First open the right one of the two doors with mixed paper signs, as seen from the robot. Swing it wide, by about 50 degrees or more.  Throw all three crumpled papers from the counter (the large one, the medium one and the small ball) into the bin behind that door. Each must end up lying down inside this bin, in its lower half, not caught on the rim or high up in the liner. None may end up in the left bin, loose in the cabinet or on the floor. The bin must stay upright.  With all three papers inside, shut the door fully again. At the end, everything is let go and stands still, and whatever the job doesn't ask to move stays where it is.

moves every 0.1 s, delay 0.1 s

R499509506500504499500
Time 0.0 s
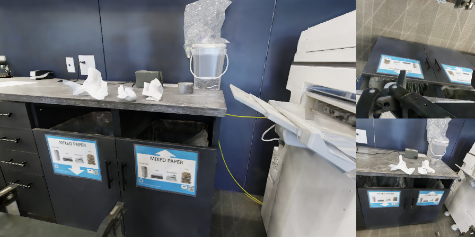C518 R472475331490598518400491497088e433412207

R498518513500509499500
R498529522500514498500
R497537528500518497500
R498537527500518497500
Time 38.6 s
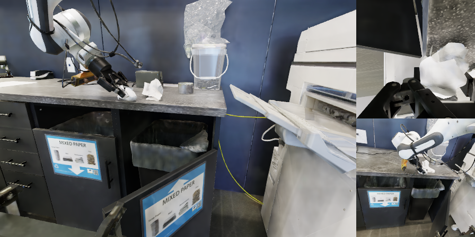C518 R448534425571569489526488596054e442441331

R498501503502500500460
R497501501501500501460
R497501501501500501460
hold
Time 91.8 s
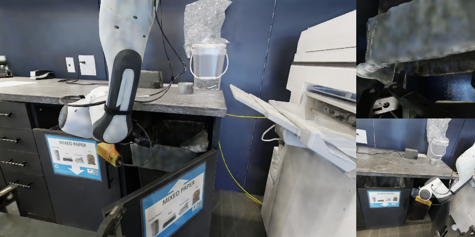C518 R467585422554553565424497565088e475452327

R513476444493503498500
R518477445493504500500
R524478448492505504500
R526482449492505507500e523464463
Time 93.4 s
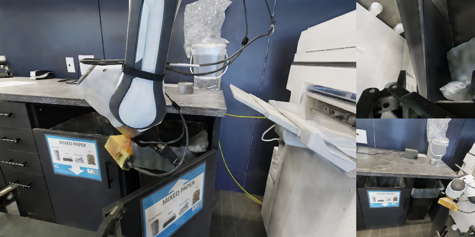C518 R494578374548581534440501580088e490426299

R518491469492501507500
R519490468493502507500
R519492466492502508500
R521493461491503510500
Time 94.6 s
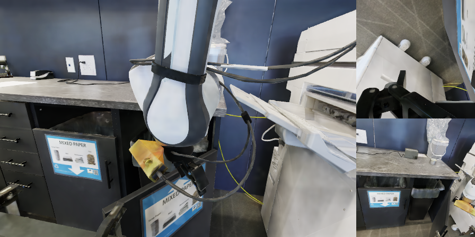C518 R511584350532594513450505587088e497425288

R483526523501498500500
R477514533502497498500
R473505541503496496500
R478501535502497496500
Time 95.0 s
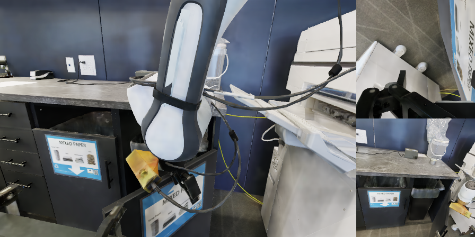C518 R506593354531594513449505586088e501434292

R474500541504496496500
R474500544504496496500
R477501541504496496500
R478502545504496496500
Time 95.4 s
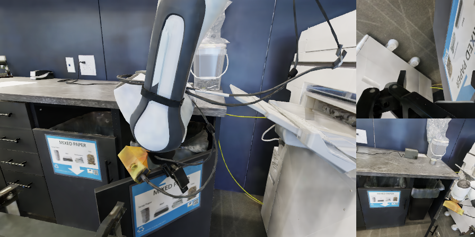C518 R499593364534592517446504584088e498436298

R479502548504495496500
R481502546504496496500
R483503549505496496500
R485503551505496496500
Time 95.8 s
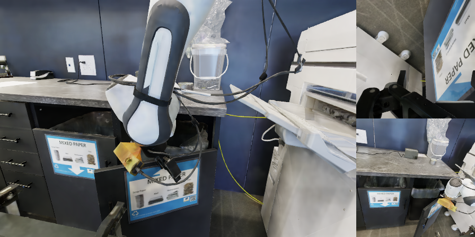C518 R494593376537590522443504582088e496439304

R488503549505496496500
R491503551505496496500
R493503552505495496500
R495503542504496497500
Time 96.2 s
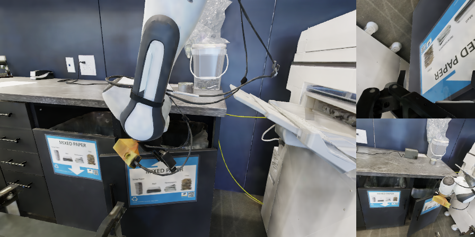C518 R491593388540588527441502580088e494443309

R497503540504495497500
R500503536503495497500
R502503531502495497500
R503503527502496497500e499514508
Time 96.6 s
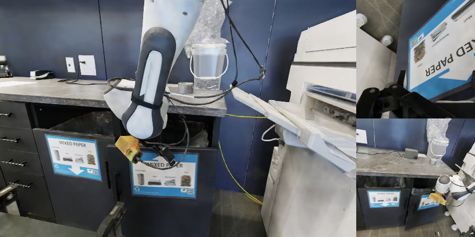C518 R490593398541586531439500579088e492446313

R503502524502496497500e499513507
R502502522501496497500
R502502516501496497500
R503502514500496498500
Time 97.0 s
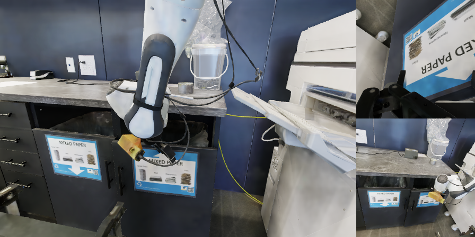C518 R490593405541584534438499578088e492449315

R503502513500497498500
R504502513500497498500
R503502514500497498500
R503502513500497498500
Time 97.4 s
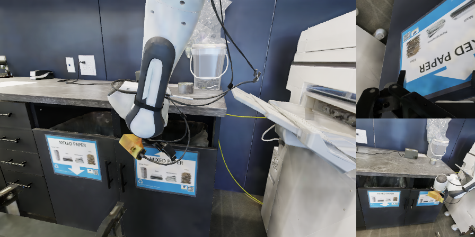C518 R491593407542584535437499578088e491450316

R502502511500497498500
R501502508500497498500
R502501508500497498500
R502501508500497498500
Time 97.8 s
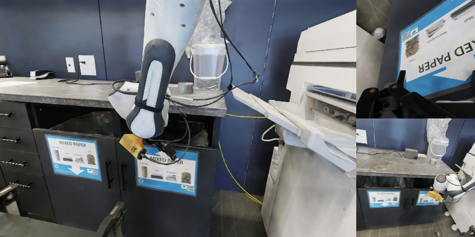C518 R491594408542584535437498578088e491451316

R502500507500497498500
R502500507
R502500507
R502499507
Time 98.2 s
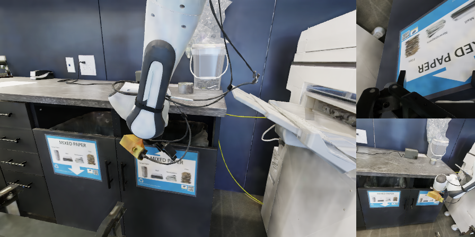C518 R491594408542584536436499577088e491452316

R502499507
R502499507
R502499507
R502499507
R502498507
R500493500
R497487494
R493477483
R489467471
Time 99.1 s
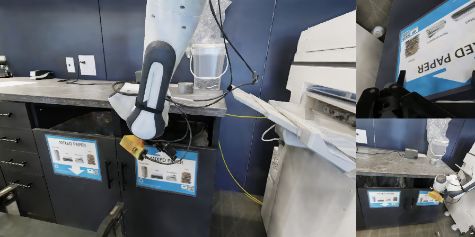C518 R491594409542583536435500576088e491451316

R486458460
R487454450
R490459450
R493465452
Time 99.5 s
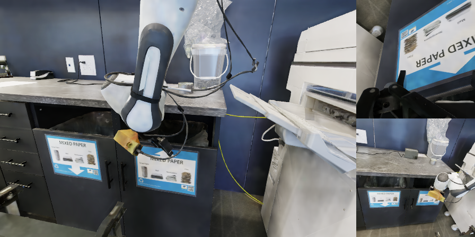C518 R487586404541583538434498575088e491444313

R496475461
R497483469
R498489476
R498492479
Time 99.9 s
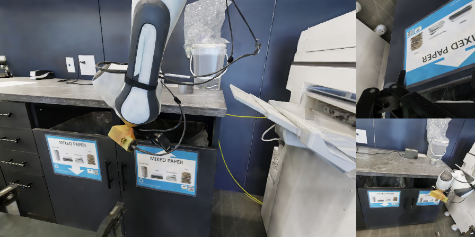C518 R486580398541583538434499575088e489436309

R498495482
R498497486
R498499491
R498500497
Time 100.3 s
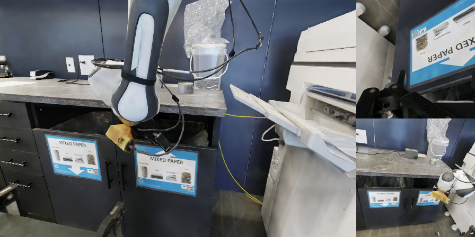C518 R486579394542583537435499576088e489433307

R498501501
R499502502
R500502503
R500502502
R500502502
R500502502
R500502502
R500502502
R500502502
R500502502
R500502502
R499503502
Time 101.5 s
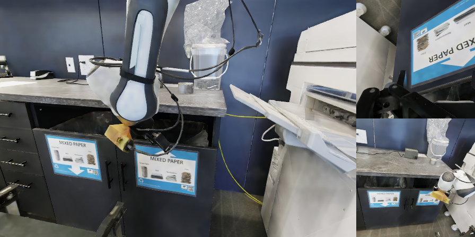C518 R485578393543583537435500576088e488432307

R499503501
R499503501
R499502500
hold
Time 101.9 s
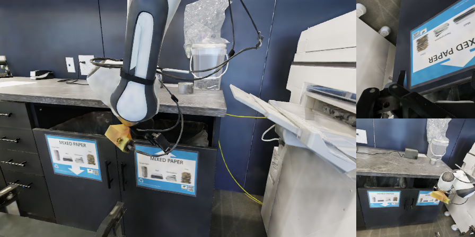C518 R485579394542583537435499576088e489433307

hold
hold
hold
hold
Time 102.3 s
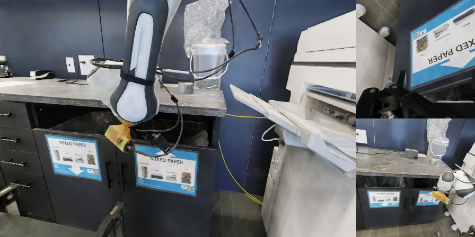C518 R485579394542583536435499576088e489433307

done
